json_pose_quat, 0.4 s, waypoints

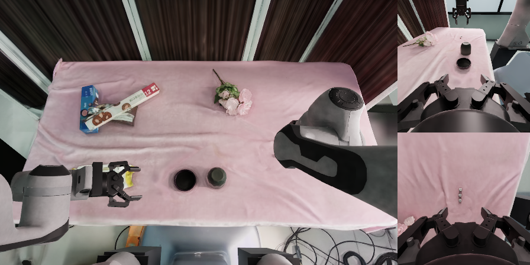R 394 -316 123, 0 0 -100, -100 -4 0, 85. L 284 199 99, 14 -83 -55, -99 -17 0, 85. Camera 136 -18 855, 41 2 -91, 1 -100 -2
{"right": {"position": [0.394, -0.316, 0.123], "rotation": [0.000, -0.721, 0.693, 0.003], "gripper": 0.085}, "left": {"position": [0.284, 0.199, 0.099], "rotation": [0.308, 0.672, -0.568, 0.362], "gripper": 0.085}}

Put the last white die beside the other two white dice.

{"right": {"position": [0.394, -0.315, 0.123]}, "left": {"rotation": [0.308, 0.672, -0.567, 0.363]}}
